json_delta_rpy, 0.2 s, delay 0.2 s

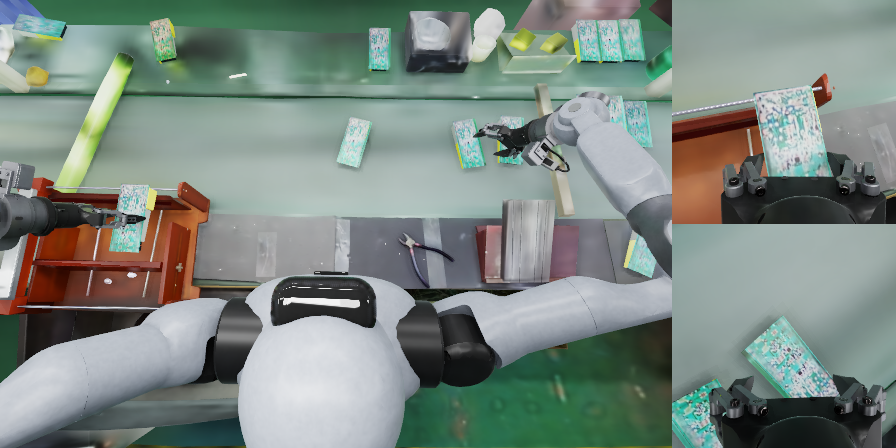R 526 -452 76, 32 26 -91, 43 82 38, 89. L 256 478 218, 26 -28 -92, -23 -95 22, 71. Camera 59 -9 934, 25 0 -97, 1 -100 0

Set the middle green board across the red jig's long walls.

{"right": {"position": {"x": 2.2, "y": 1.1, "z": 0.6}, "rotation": {"roll": -3.2, "pitch": 2.8, "yaw": 7.1}, "grip": 1.00}, "left": {"position": {"x": -9.4, "y": 18.3, "z": -5.9}, "rotation": {"roll": 0.1, "pitch": 0.6, "yaw": 0.1}, "grip": 0.61}}
